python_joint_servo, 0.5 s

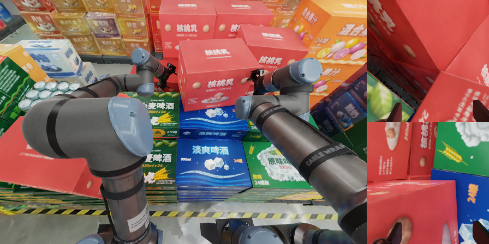R joints -89 -92 -114 -27 92 87, 612 -369 1175, 60 4 -80, -79 -6 -60, 87. L joints -89 -125 -83 -33 65 -54, 800 20 1076, 45 -41 -79, 59 -53 61, 87. Camera 90 -10 1671, 56 -4 -83, -4 -100 2
right.servo_j([-1.559, -1.610, -1.988, -0.464, 1.607, 1.516])
right.gripper.move(0.087)
left.servo_j([-1.553, -2.183, -1.452, -0.572, 1.142, -0.939])
left.gripper.move(0.087)

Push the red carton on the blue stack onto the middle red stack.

left.servo_j([-1.564, -2.187, -1.440, -0.585, 1.156, -0.945])
